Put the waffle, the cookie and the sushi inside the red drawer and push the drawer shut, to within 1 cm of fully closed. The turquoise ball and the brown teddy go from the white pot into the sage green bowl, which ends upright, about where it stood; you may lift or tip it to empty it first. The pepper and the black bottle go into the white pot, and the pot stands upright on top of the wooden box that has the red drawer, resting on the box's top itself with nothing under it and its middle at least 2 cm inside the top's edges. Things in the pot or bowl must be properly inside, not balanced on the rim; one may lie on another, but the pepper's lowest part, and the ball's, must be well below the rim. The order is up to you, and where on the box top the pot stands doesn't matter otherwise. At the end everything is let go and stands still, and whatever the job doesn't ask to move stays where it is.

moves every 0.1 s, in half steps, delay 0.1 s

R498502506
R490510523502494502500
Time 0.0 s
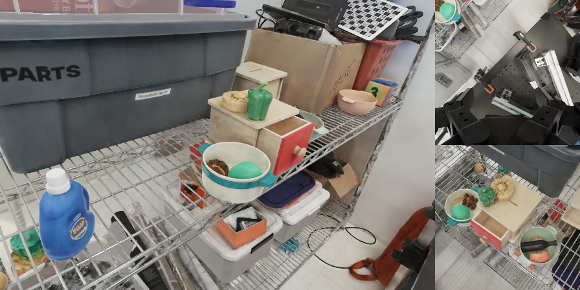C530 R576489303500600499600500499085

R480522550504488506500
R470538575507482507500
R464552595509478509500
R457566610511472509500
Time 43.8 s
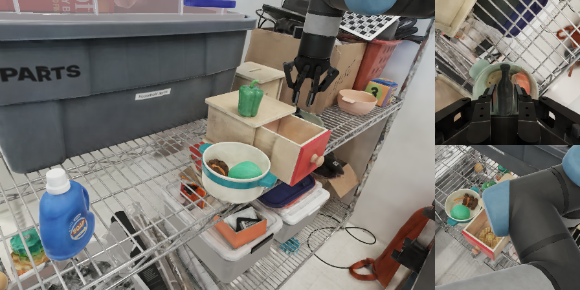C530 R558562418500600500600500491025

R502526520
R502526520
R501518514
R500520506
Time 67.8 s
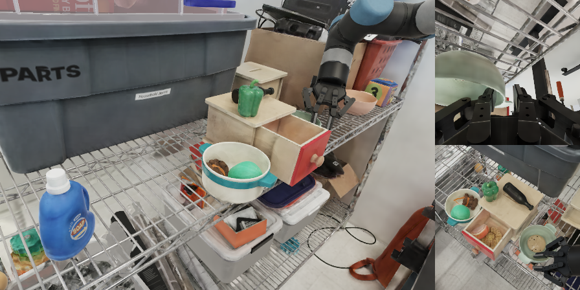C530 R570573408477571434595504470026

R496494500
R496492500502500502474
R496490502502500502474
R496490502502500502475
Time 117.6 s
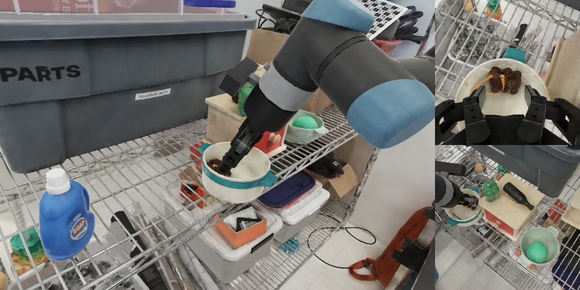C530 R511571359465591522538492592054

R496510502
R498510502
R498510502
R498510502
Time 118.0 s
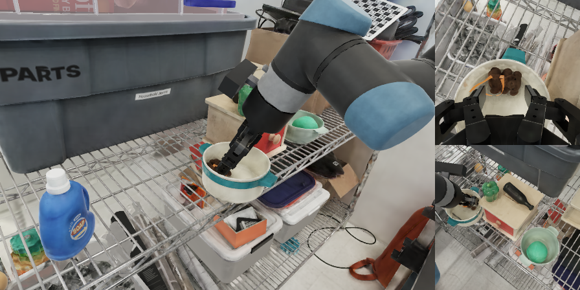C530 R510572359465591522538492592054

R496512502
R496510502
R498510502
R498510502
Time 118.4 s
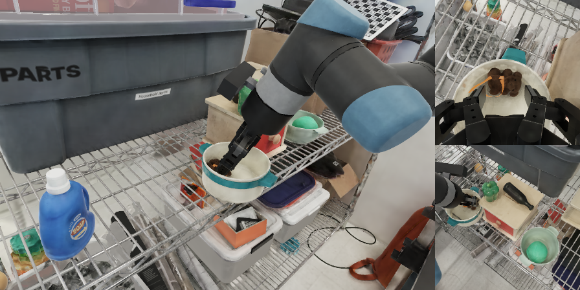C530 R510573360465591522538492592054

R498512502
R498512502
R498510500
R496510500
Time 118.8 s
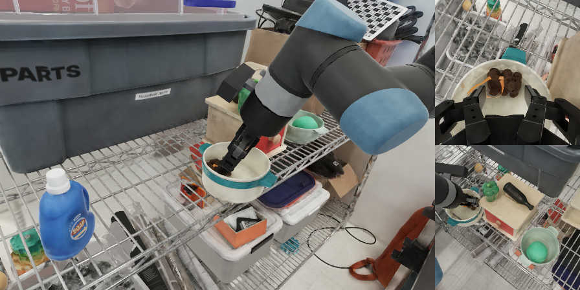C530 R510574360465591522538492592054

R496510502
R496510502
R498510502
R498510500
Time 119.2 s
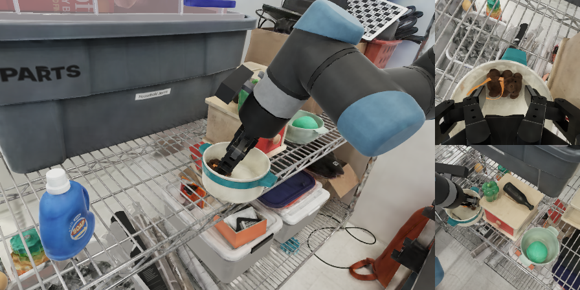C530 R509575360465591522538492592054

R498510502
R498510502
R498510502
R498512500
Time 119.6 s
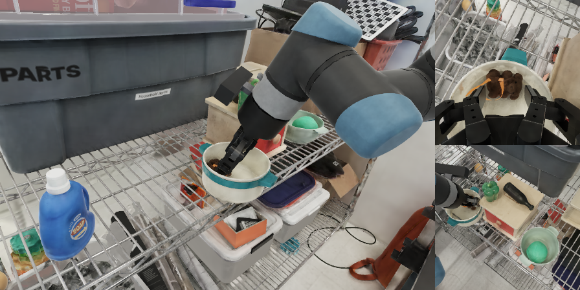C530 R509576360465591522538492592054

R498510502
R496510502
R496510502
R498510500
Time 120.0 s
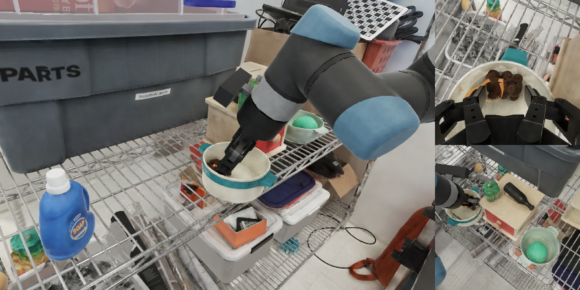C530 R509576361465591522538492592054

R500508500
R500506500
R500506500
R500506500
hold
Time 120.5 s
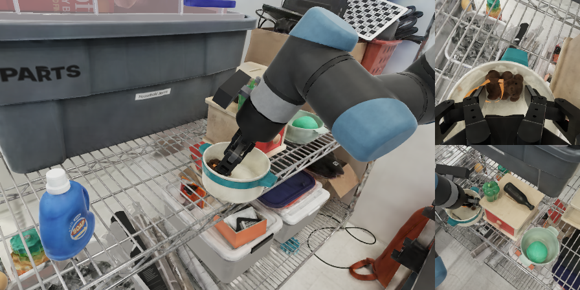C530 R509577361465591522538492592054

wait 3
R498502500
R498506498
R498506498
hold
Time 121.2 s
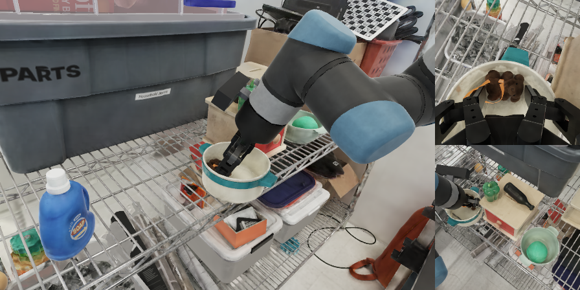C530 R508578361465591522538492592054

R500500500500500500495
R500500500500500500495
R500500500500500500495
hold
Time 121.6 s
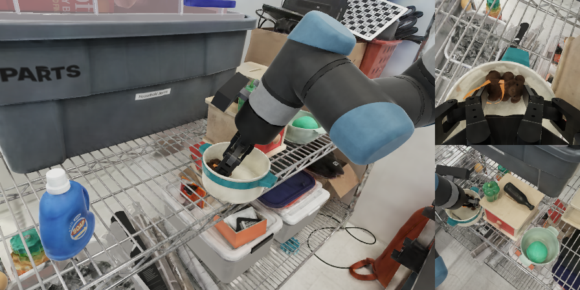C530 R508578361465591522538492592049

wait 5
R500502500
R498504500
R498506502
R498506502
hold
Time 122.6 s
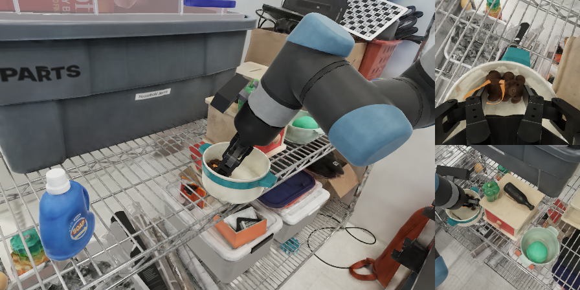C530 R508579361465591522538492592049

hold
R500500500500500500488
R500500500500500500488
R500500500500500500489
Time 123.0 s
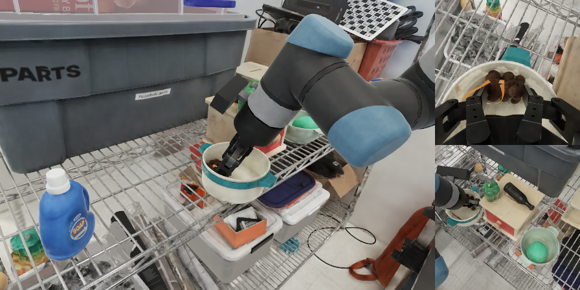C530 R508579361465591522538492592047

R500500500500500500491
R500500500500500500491
R500500500500500500491
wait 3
R502486498
R504474496
R509440491
R515418489
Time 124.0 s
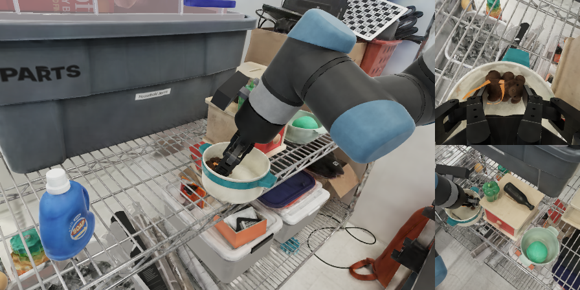C530 R508577360465591522538492592046

R528388496500504500490
R537380505500508500490
R546374518500506500490
R550376524
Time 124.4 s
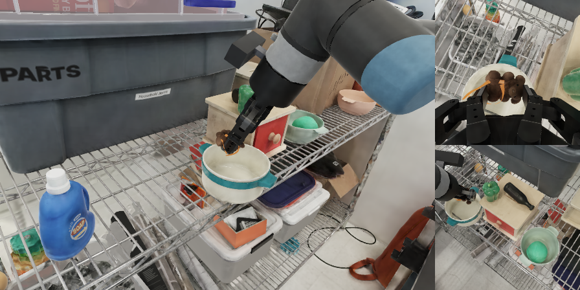C530 R513559360466591523541493591046

R554378528
R555376530
R555376530
R555374530
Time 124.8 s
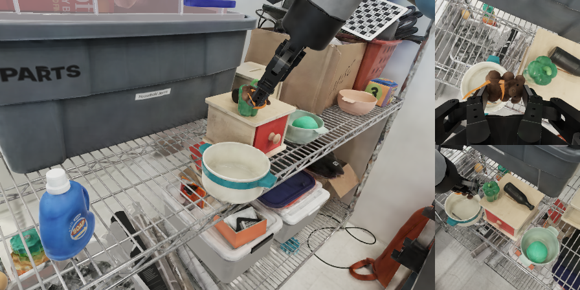C530 R522538365466591522541493591046

R536416519
R515458511
R500492502
R500494500
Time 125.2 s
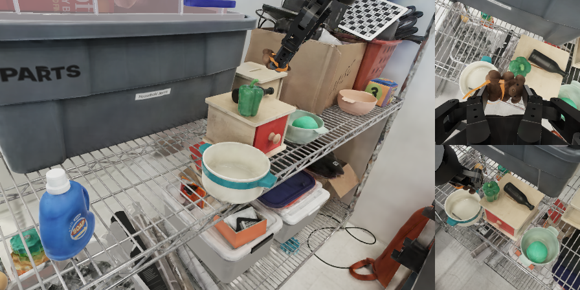C530 R528526368466591523541493591046

R500494500
R500494500
hold
hold
hold
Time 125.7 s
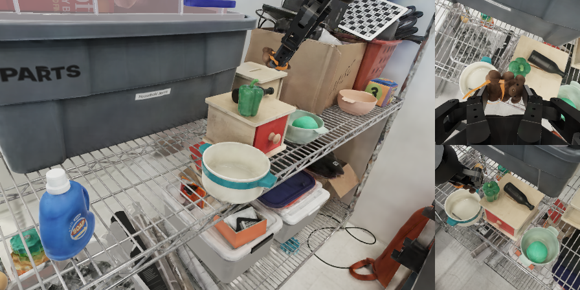C530 R528525368466591523541492591046

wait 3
R508512523
R529546584
R563594657
R599638709
R624662715
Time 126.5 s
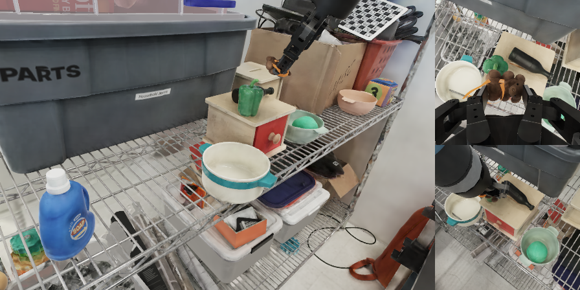C530 R535535385466591523541492591046

R625658682
R594618621
R549560554
R513520513
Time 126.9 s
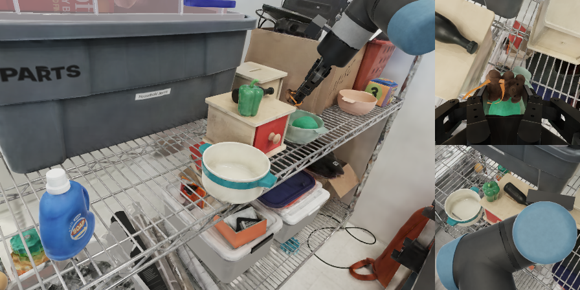C530 R554558414466591523541492591046

R500506500
R500506500
R500506500
R500506500
R500504500
hold
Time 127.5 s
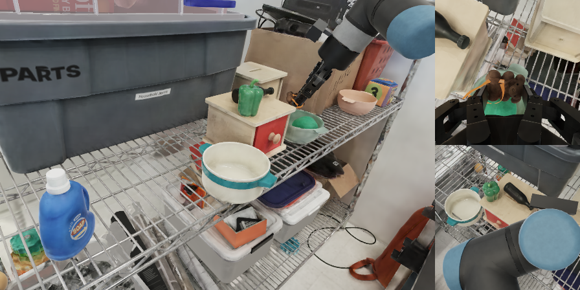C530 R555559415466591523541492591046

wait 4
R500512500500504500490
R500524502
R500534502500508500490
R500524500
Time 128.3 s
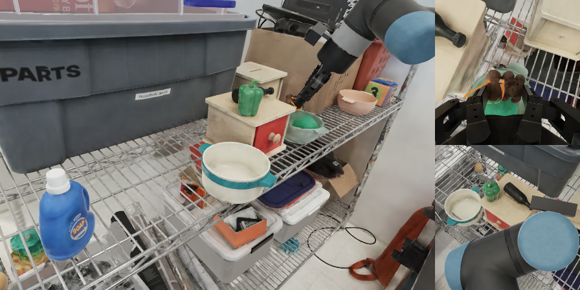C530 R555563416466591524543492590046

R498524498
R498528498
R496536498
R496536498
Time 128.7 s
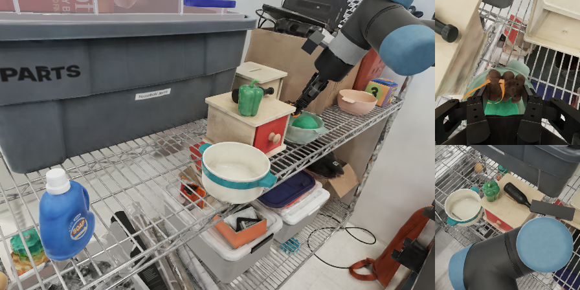C530 R555567416466591525544492589046

R496534498
R496534500
R496532500
R496522500
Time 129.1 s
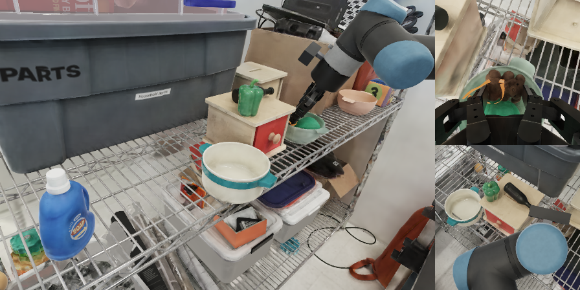C530 R554573416466591524544492589046

R496510500
R498500500500500500514
R498500500500500500511
R498500498500500500511
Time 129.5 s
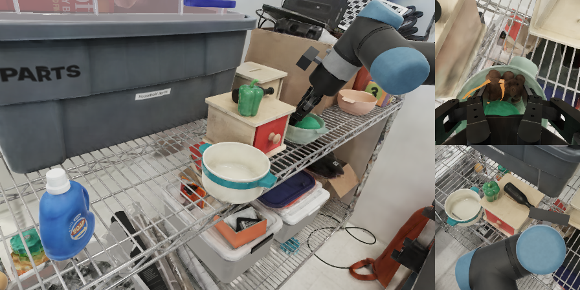C530 R554575416466591524544492589050

hold
hold
hold
hold
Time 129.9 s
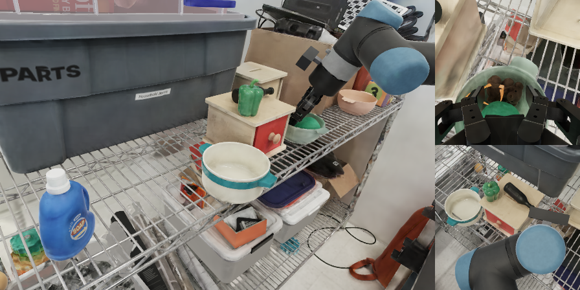C530 R554575416466591524544493589057

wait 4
R502488500
R504478498
R509452493
R513434491
R530420475500484496505
R543420460497468490505
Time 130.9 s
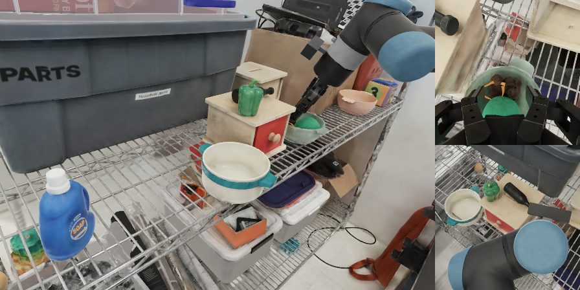C530 R555567414467591524544493590057

R554422447495456486505
R556422447493456487500
R537450467495472492500
R519476486498488496500
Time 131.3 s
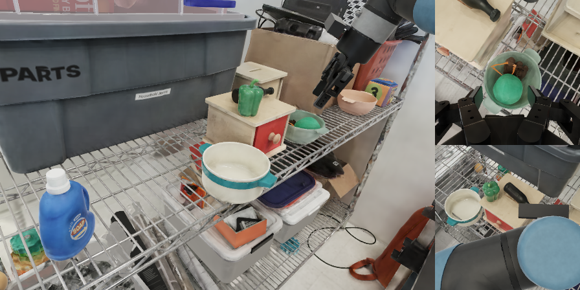C530 R564554406469594513520494598062

R502496502
hold
hold
hold
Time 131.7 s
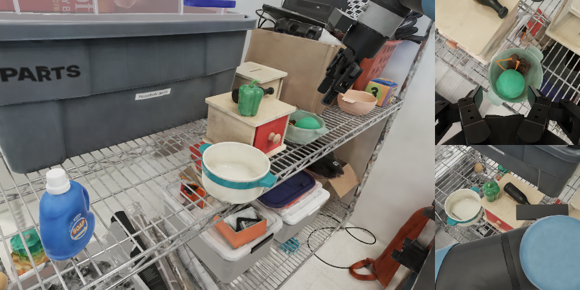C530 R565552405470595511518494598062

R473488492500494498500
R407466465498476494500
R329434426493456489500
R284412391493442483500
R295408378493444483500
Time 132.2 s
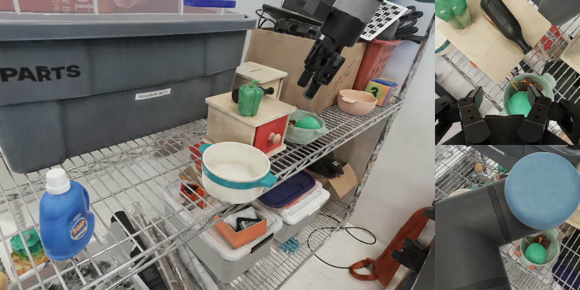C530 R546546396473596503501497600062

R356430403497458486500
R432462449498480494500
R483486487500494498500
R500496500
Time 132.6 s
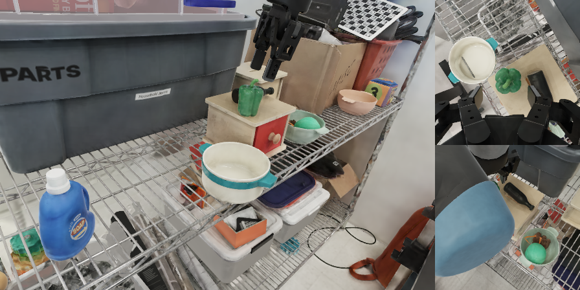C530 R523535381480598495478501598062

R498496502
hold
hold
hold
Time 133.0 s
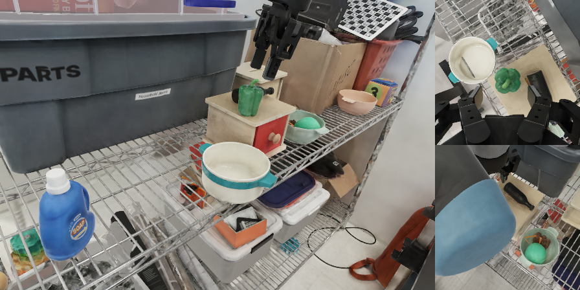C530 R523535382480598495478500597062

hold
R492508503
R482514503500502500500
R484514503
R492520503
R500530502
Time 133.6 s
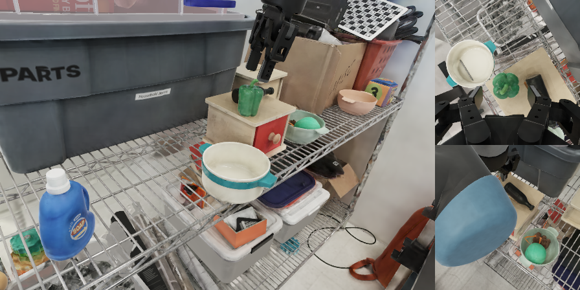C530 R521536382480598495479500598062

R500540500
R500542498
R502542498
R502536498
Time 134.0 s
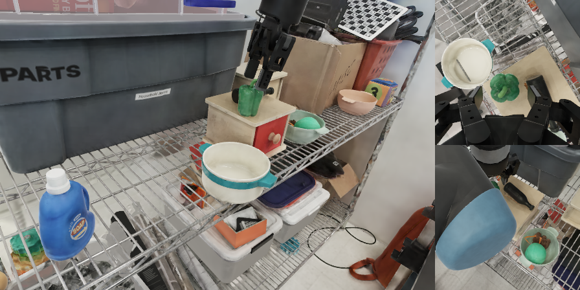C530 R520541382480598496478500598062

R502528498
R502520498
R502518498
R502516498
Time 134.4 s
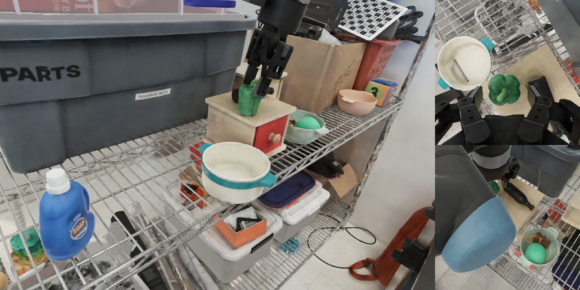C530 R520544382480598496478500598062

R502514498500500500460
R502512498500500500460
R502510498498500500460
R502504500498500500460
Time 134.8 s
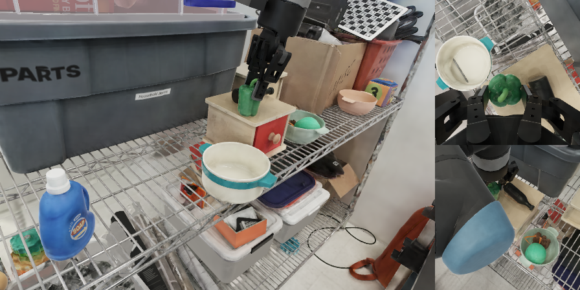C530 R520545382480598496478499598043

R502504498498500500460
R502504498500500500460
R502504498500502500460
hold
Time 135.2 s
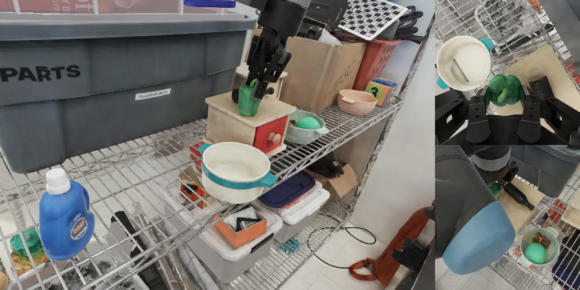C530 R520545382480598496478500598040

hold
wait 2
R502496498
R502490498
R500474494498508498490
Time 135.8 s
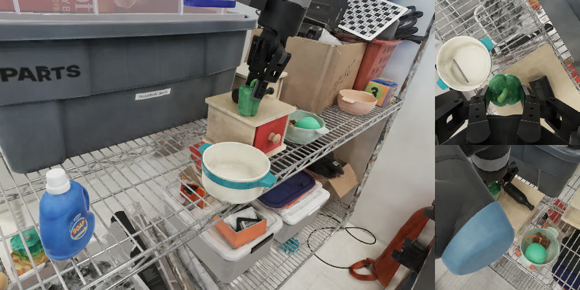C530 R520545382480598496479500598040

R495460490500514500490
R490444479500530500490
R486438471502538502490
R488456479502530500490
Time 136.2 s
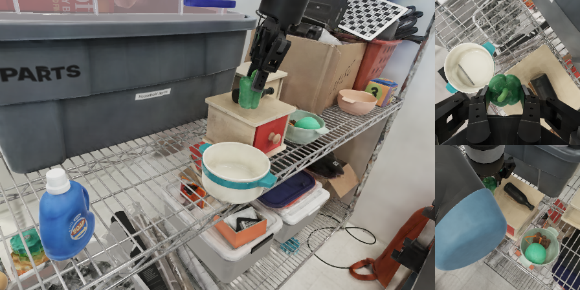C530 R520539379480598497491501600040

R493478491502512500490
R500494500
R500496500
R500496502
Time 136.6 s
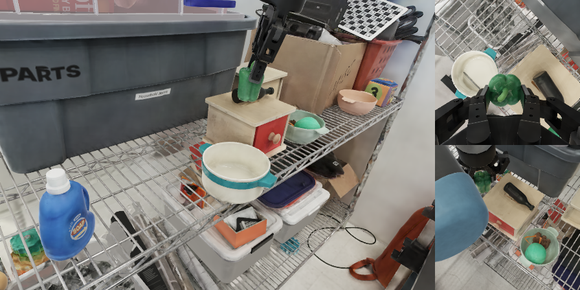C530 R519535377480598499500501600040

R498494502
R500496502
R500496500
hold
hold
